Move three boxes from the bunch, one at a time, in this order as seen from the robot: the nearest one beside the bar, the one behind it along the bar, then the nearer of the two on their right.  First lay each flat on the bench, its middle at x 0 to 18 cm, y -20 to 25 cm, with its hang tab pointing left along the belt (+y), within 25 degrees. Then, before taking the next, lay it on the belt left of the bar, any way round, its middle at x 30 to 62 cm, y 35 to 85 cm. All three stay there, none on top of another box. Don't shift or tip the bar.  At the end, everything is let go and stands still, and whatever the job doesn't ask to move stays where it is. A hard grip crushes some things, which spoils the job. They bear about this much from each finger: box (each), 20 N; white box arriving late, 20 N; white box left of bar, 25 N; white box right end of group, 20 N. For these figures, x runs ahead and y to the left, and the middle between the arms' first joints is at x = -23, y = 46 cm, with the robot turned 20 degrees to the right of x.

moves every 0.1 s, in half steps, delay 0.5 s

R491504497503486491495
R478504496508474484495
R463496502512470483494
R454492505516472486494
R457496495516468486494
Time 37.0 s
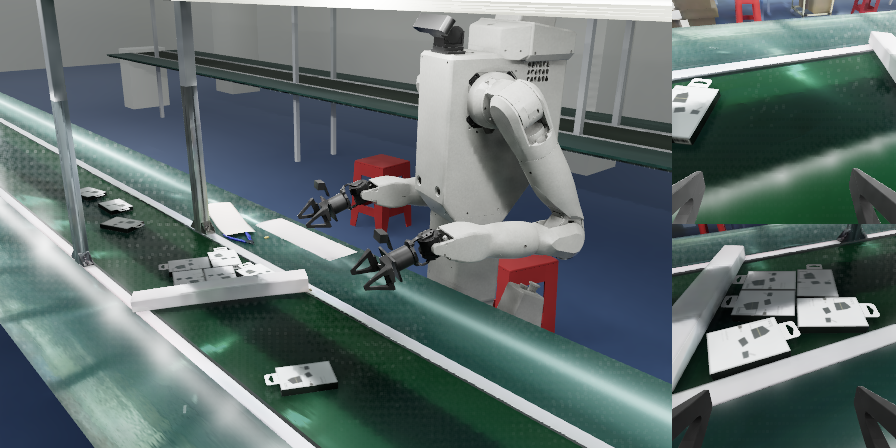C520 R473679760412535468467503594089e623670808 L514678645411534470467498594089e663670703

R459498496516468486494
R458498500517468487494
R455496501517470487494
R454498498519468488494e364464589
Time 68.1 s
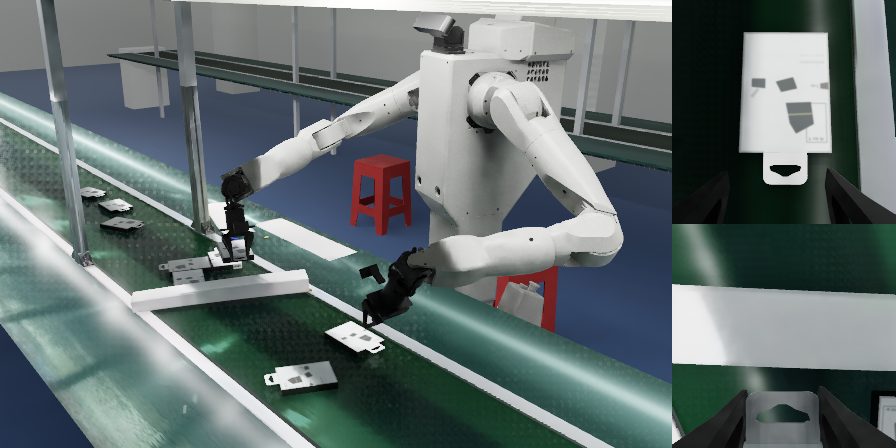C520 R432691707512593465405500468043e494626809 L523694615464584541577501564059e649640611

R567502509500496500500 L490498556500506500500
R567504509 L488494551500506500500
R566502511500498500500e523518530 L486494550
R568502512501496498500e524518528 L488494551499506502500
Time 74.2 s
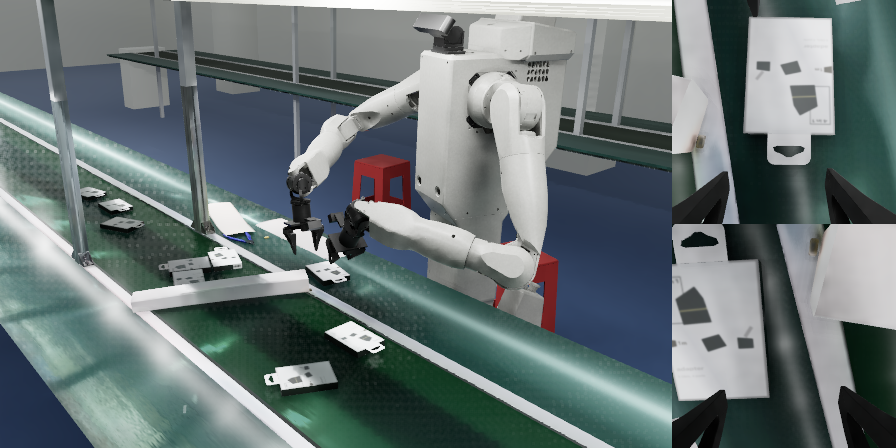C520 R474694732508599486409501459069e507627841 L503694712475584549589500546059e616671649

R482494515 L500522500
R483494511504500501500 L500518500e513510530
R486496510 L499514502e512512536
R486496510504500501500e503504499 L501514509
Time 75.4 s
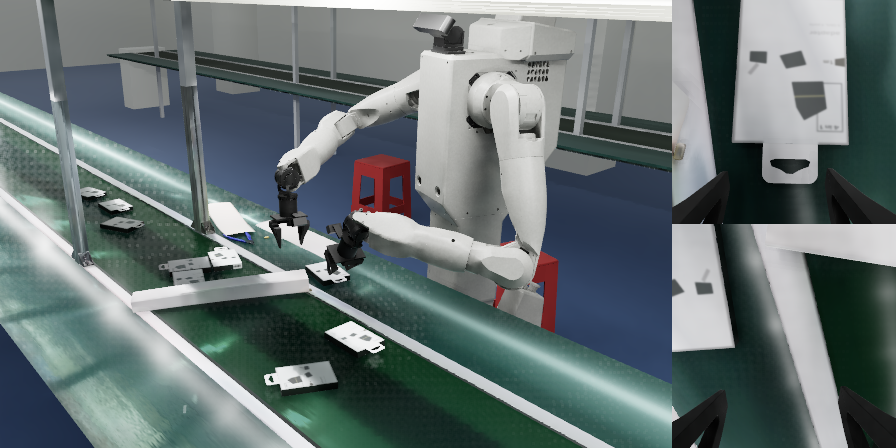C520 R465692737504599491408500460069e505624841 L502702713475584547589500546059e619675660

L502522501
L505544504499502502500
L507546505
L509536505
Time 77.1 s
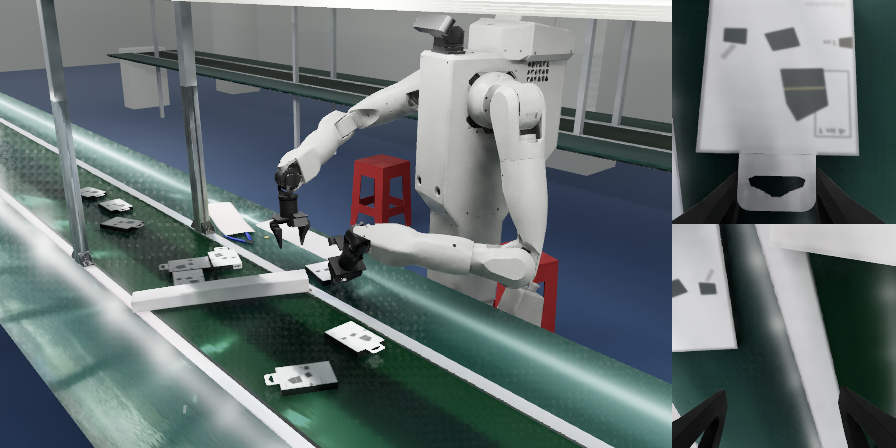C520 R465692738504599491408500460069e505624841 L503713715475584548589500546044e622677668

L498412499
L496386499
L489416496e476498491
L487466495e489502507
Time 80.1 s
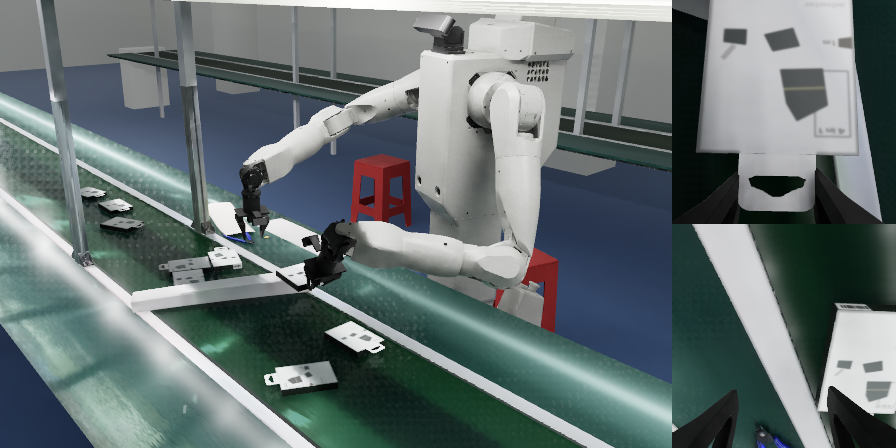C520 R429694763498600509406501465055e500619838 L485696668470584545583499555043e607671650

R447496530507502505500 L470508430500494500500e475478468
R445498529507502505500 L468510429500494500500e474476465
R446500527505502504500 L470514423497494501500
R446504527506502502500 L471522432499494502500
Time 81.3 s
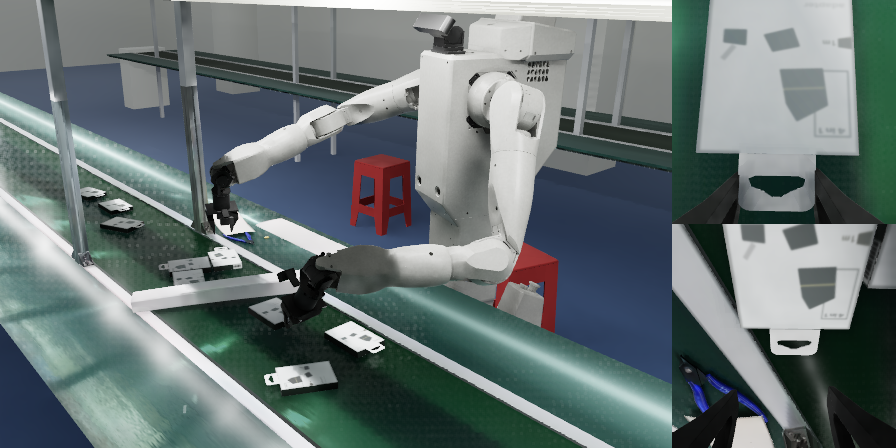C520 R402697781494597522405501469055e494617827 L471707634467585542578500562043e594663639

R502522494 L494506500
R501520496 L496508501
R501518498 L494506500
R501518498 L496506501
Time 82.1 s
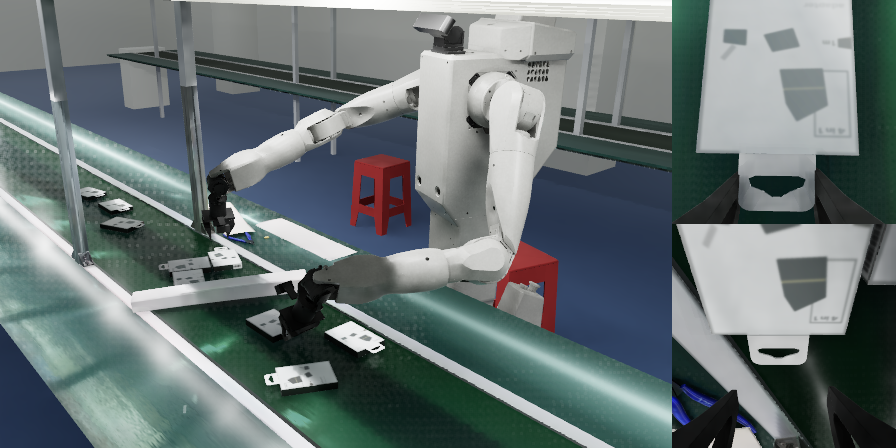C520 R400703782493597523405501469055e494620822 L471713632467585542577499563043e593664641

hold
hold
R499502497
hold
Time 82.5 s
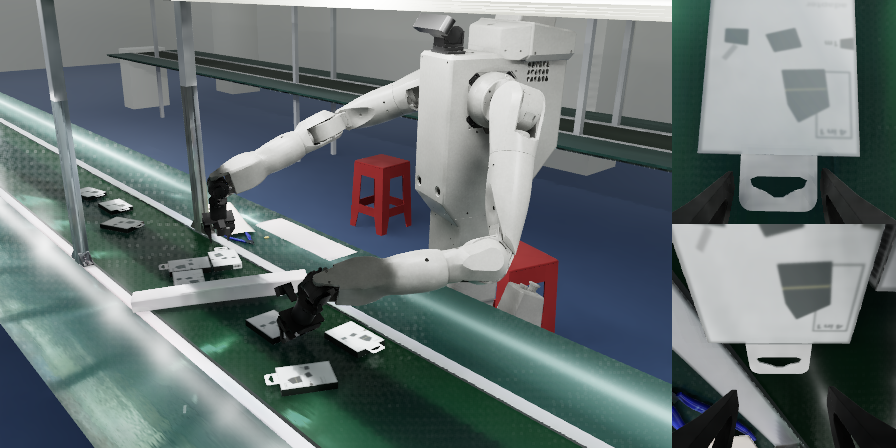C520 R400705782493597523405501469055e494620821 L470714632466585541577500564068e592664641

hold
hold
hold
hold
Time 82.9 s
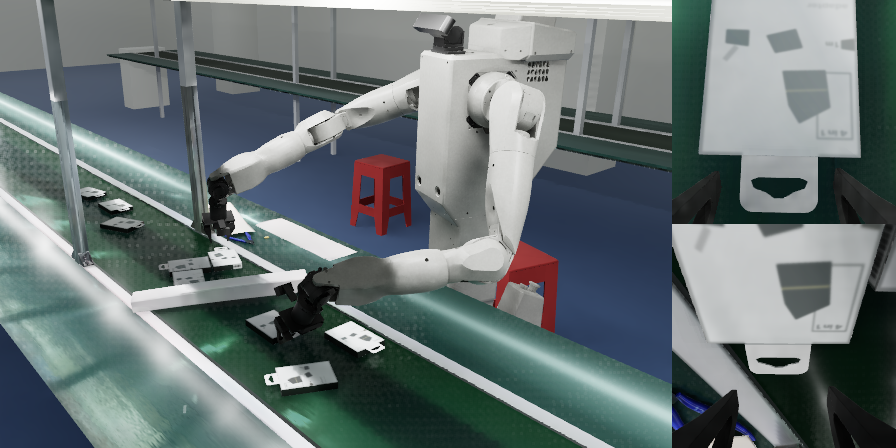C520 R400705782493597523405501469055e494621821 L470714632466585541577500564070e592664641

R503516503 L499492502
R506534506 L500482500
R509540505 L500476500
R508536503 L500474500
R503526497501500498495 L501474496
R501520496500500500495 L502476494
R499510496500500500494 L500484494
R500504500500500500494 L499492496
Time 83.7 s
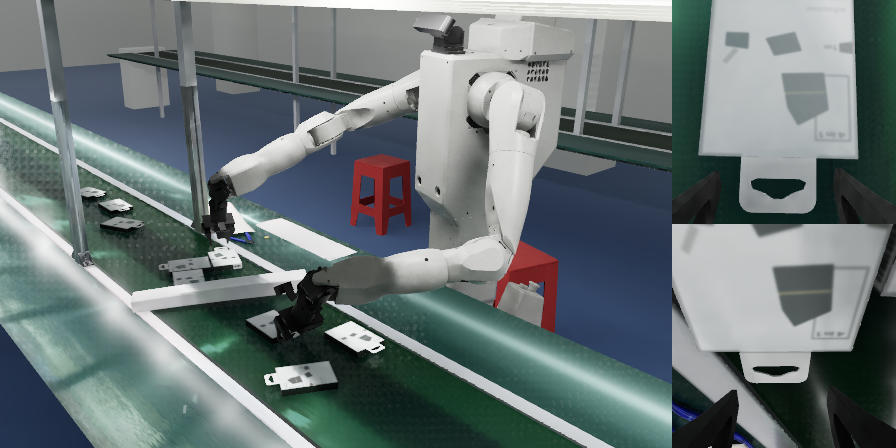C520 R400708783492597523405500468055e494622820 L470713632467585542577499564070e592664641

R502502501500500500494 L501496496
R502500501500500500494 L501498496
R501500503500500500494
R501500503500500500495
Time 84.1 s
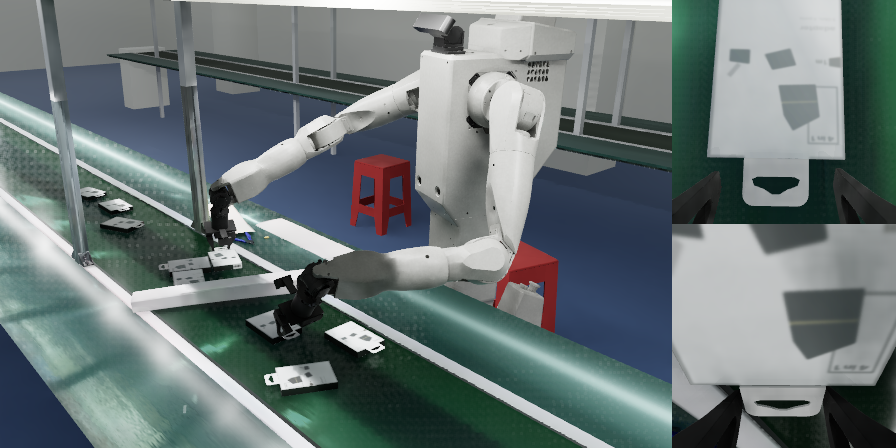C520 R401714782493597523405500468049e495624818 L470708633466585542577499563070e593663640

R502500501500500500495
R498492493500500500507 L500490500
R497484486 L500482500
R496464488 L498476499
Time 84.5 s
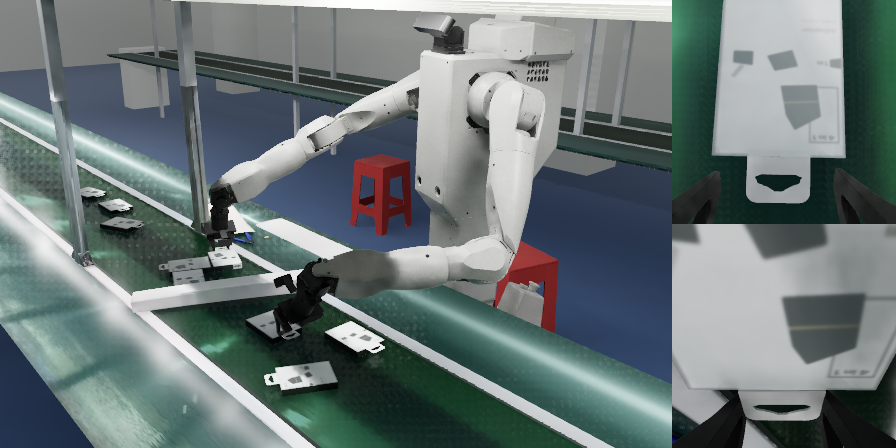C520 R401714782493597523405500468043e495624818 L470708632466585541577500563070e593663640

R494444494 L498474499
R491406497 L499454497
R487376508 L498434499
R483410511 L495452496
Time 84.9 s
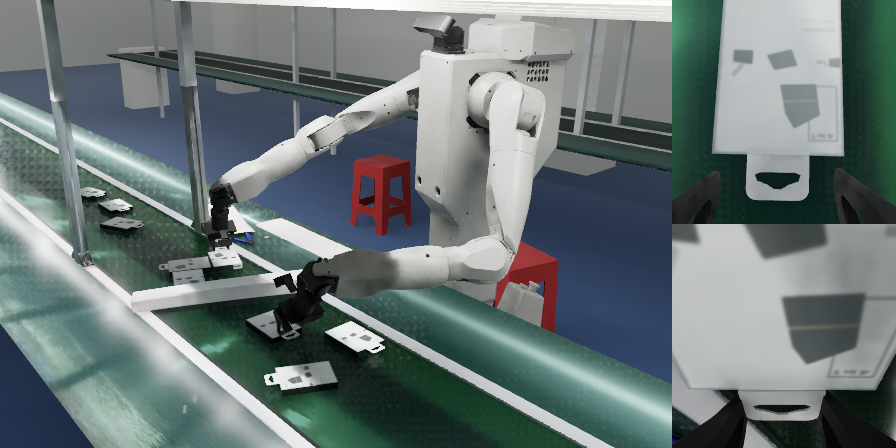C520 R401714782493597523405501468042e495624819 L470706633467585542577499564070e593663639

R482456508 L495480496
R494492504
R506508502 L501504503
L501504503
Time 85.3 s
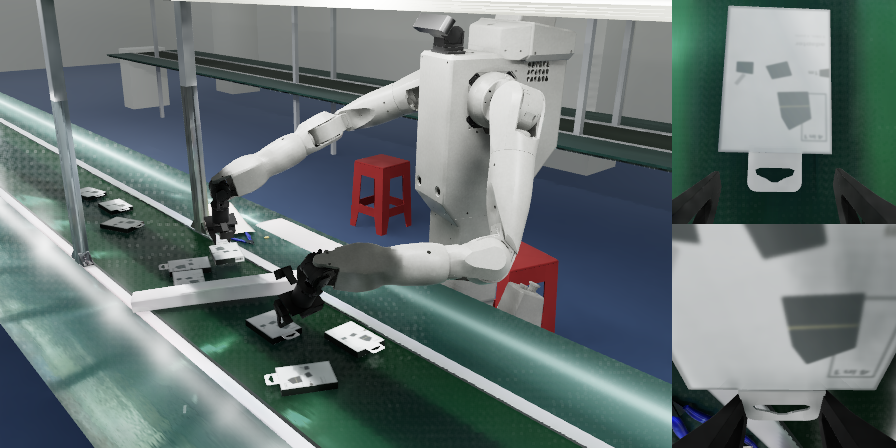C520 R403701780495597523406503467042e494620822 L471699633467585542577498564070e593662638

L501504503
R497496497
R497496497
R499496497
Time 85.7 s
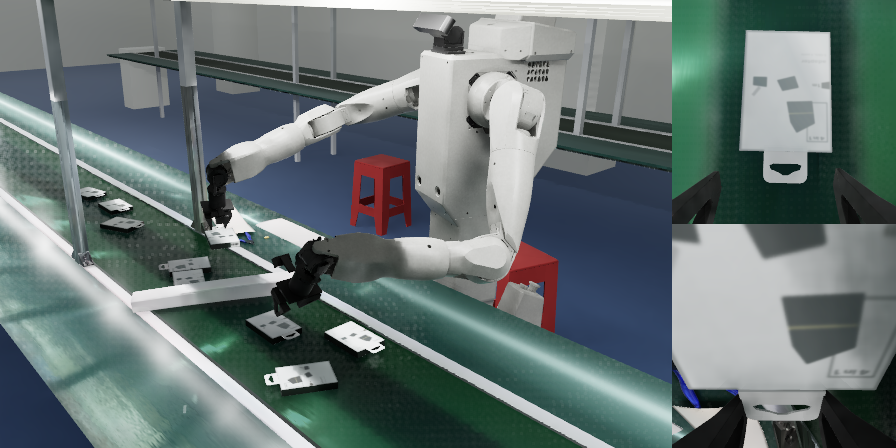C520 R400695781493597523405501468042e493616825 L469694632465584541577501563070e592661636

R498496499
hold
hold
hold
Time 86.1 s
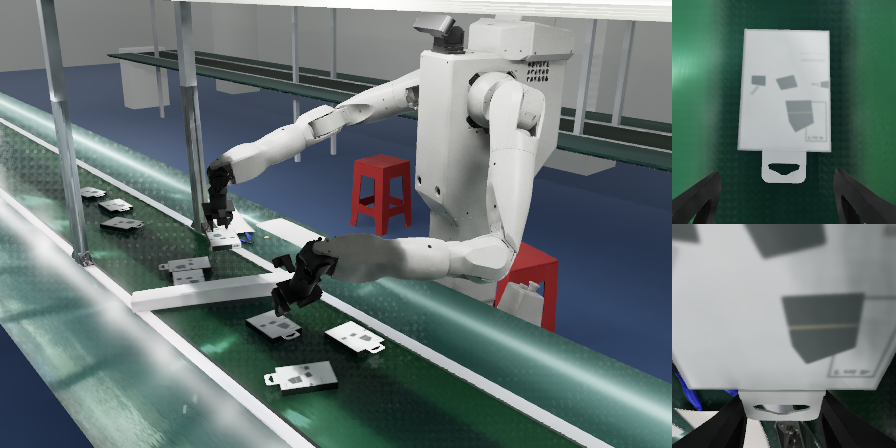C520 R401696781493597523405501468042e493617825 L469694632466584541577501563070e592661636

hold
R516500491500484500500 L500500500500500500495
R533500480500468500500 L500500500500500500495
R549504471501458498500 L500500500500500500494
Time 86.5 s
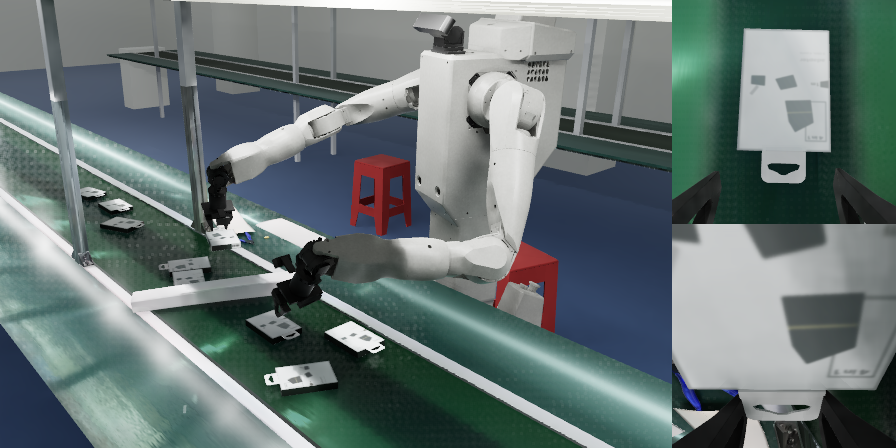C520 R400695781493597523405501468042e493616826 L469694632466584541577501564070e592661636

R553508477501460498500 L500500500500500500494
R556508474501460498500 L500500500500500500495
R554506473500460500500
R555504471500460500500
R555504471501460498500 Le504494489
R553504472501460498500 Le505494487
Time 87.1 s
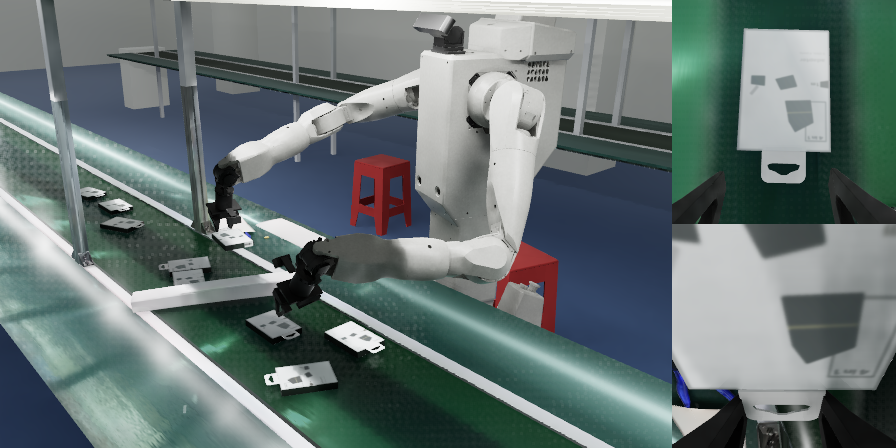C520 R408694774487597520416500445042e495615831 L469694632466584541577501564061e592661636

R553506470500460500500 L500498494
R555504471500458500500
R557506472501458498500
R555506471501460498500e515508518
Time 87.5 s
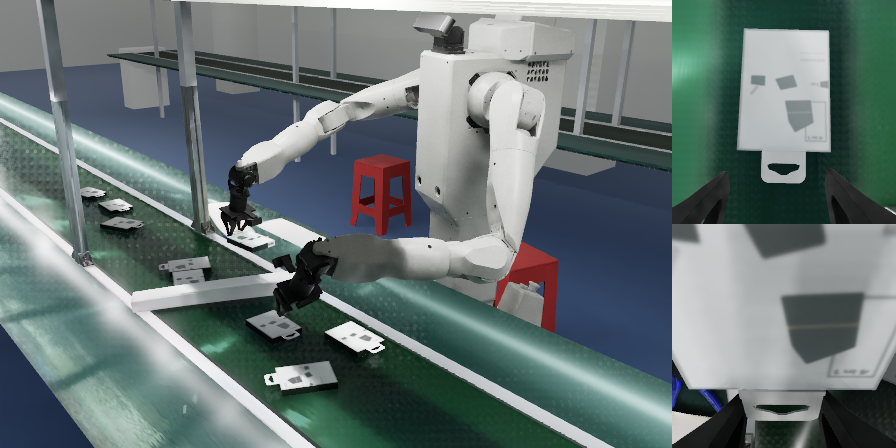C520 R417694768482597516433500426042e497615837 L469694632465584542577500564059e592661636

R554504468500460500500e515508516
R558508468499460497500
R561510471501460496500
R555504471501460498500
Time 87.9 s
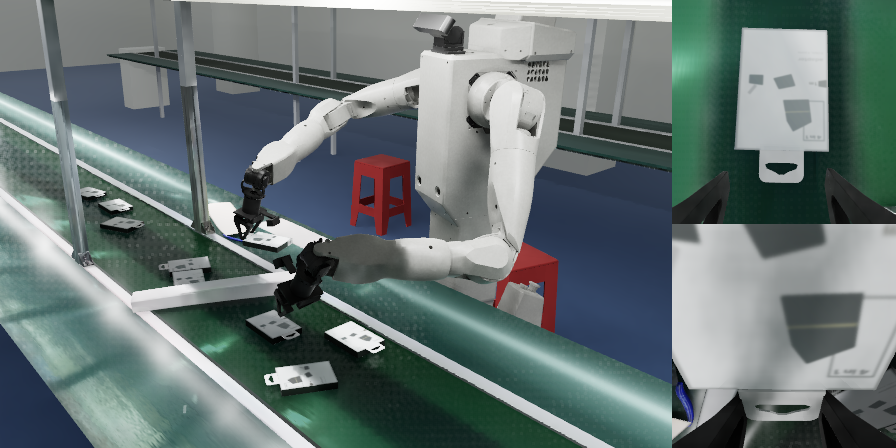C520 R429694761478597510461500408042e500614842 L470694632466584542577500564059e593660635

R554502468500460500500
R554502468500460500500
R555500467500460500500
R555500467499460497500 L512500513500502500500
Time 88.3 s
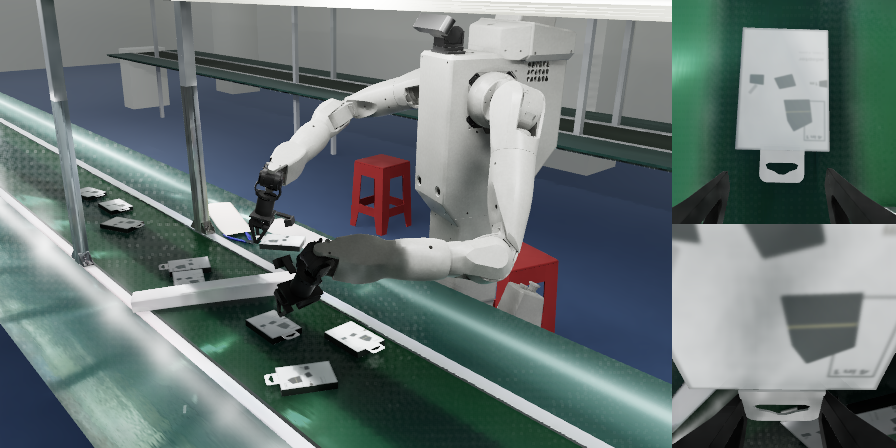C520 R439694754476597503489501401042e502614844 L470694632466584542577500564059e593660635

R553500466499460497500 L525500524500506500500e529502489
R552500468500460500500e506508502 L536498534499510502500e539502486
R552500468500460500500e504508499 L547504536500510500500
R559504466501460498500 L547506536501508498500
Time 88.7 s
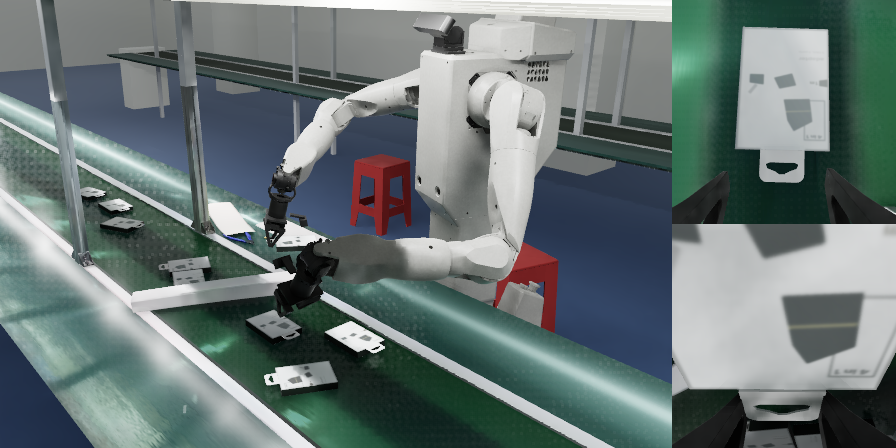C520 R450695747476597496518501402042e502614846 L470694632466584542577500564059e594660635

R560508469501460496500 L545504542503508499500
R558504463501458498500 L544502543502510501500
R555500460500458500500 L545502542500510500500
R555498460498460499500 L545502540501508498500
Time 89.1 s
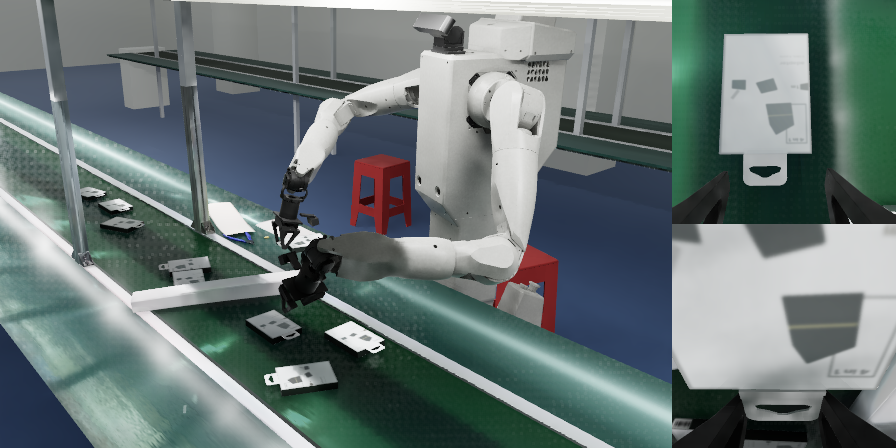C520 R459693740478597489545500411042e503614846 L475694637467584542580501560059e598661633

R556500463499460497500e485488484 L545500540501508498500e539498486
R557502465501460498500e481486481 L545500540501510498500e539496486
R550496463502458501500 L545500535500510500500
R547494458499460502500 L544500537500508500500
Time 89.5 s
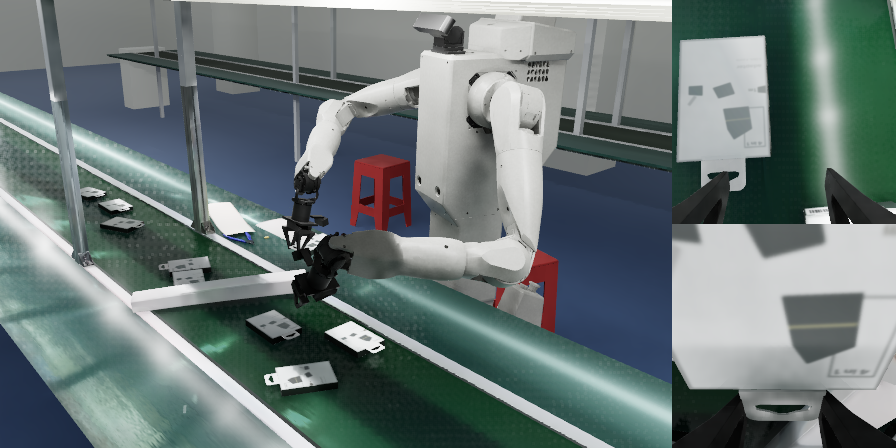C520 R470695734482597484569501428042e502614845 L483694644469584544583502556059e606662633

R554502462500460500500 L545502542500508500500
R560510464501458498500 L543502539500510500500
R557512465501458498500 L544500537501510498500e534494489
R548510462500460500500 L544500537501508498500e534492489
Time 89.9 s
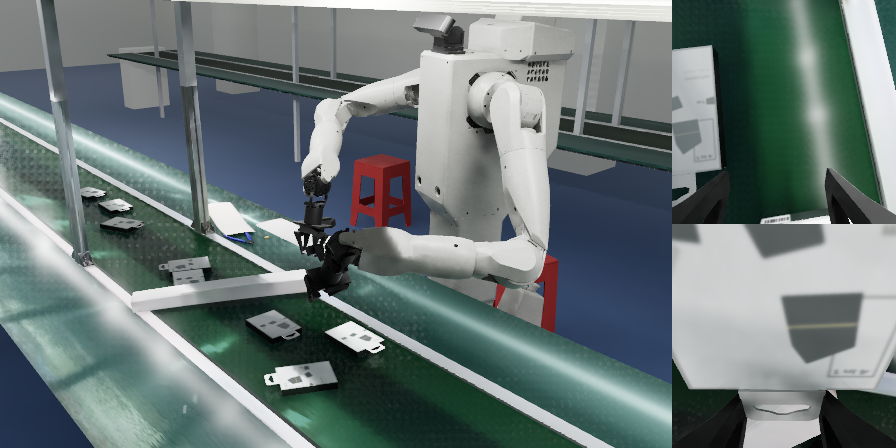C520 R480696728488597480585499448043e500613842 L490694652472584546586500551059e612662632

R543508458499460502500 L544498537500508500500
R543520462499460502500 L544500537500508500500
R544530467500460500500e485508459 L545502542502510501500
R522520480500476500500e499520478 L528502527500506500500
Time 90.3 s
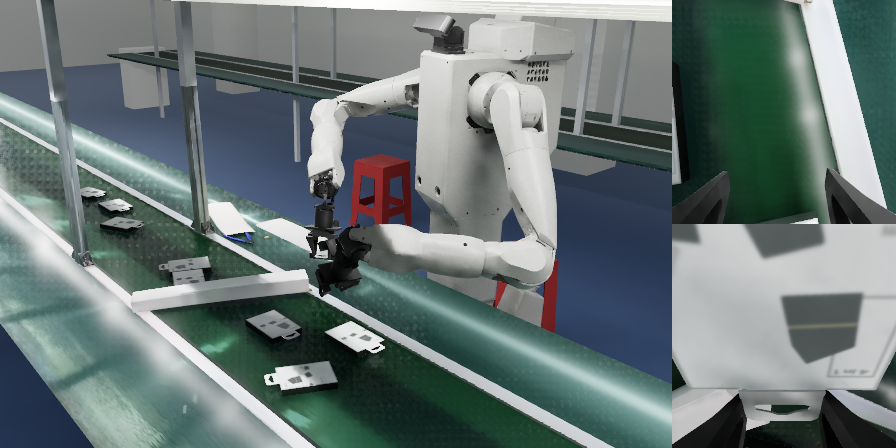C520 R491697721495597477597499475043e496612837 L498694659475584548589501546059e619663632

R515526488500482500500 L524502521501504498500
R517540500503478499500 L523500523500506500500
R513540498503478499500 L526498522500506500500
R502516488500486500500e495504483 L518498515
